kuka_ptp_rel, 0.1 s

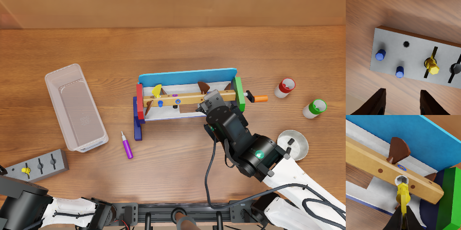R joints 42 64 53 -38 28 -3, 285 -102 233, 76 6 -65, 39 -84 39, 3. L joints 70 103 84 -68 2 37, 125 568 137, 5 2 -100, 52 -85 1, 33. Camera 29 40 917, 33 -1 -94, -2 -100 1

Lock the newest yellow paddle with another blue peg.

R: GRIP(0.0)
L: PTP_REL {A1 0.08, A2 0.34, A3 -0.43, A4 0.37, A5 0.39, A6 0.18}
L: GRIP(31.8)
